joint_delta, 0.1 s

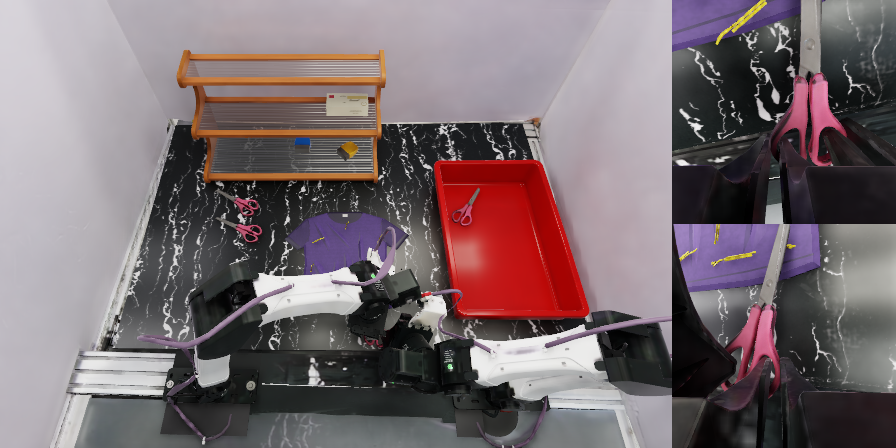R joints 89 67 25 -22 47 88, 109 -72 51, 74 27 -61, -1 -91 -42, 8. L joints -69 107 76 -53 -7 -55, 114 -21 50, 17 -7 -98, -23 -97 3, 7. Camera -142 32 947, 51 2 -86, 2 -100 -1

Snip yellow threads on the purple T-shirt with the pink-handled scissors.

R484448497506465428492 L517455468504529552493
